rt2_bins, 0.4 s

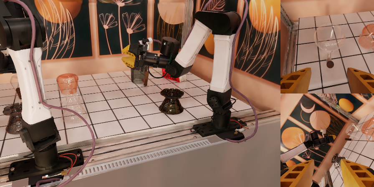R 308 -30 226, 41 90 15, 53 -10 -84, 41. L 420 415 172, 78 -14 -61, -17 -98 1, 53. Camera -615 256 467, 86 -33 -39, -36 -93 1

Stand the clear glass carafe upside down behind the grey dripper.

0 128 128 128 128 128 128 140 128 128 129 128 127 129 107
